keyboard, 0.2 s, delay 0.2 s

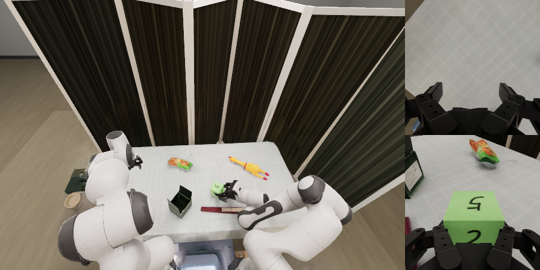R 141 1085 537, -70 56 46, 54 -2 84, 58. L -393 908 553, 0 100 0, 66 0 75, 85. Camera 1150, 2 72 70, 100 -3 0

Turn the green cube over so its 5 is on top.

R> f2 x40 L> x1
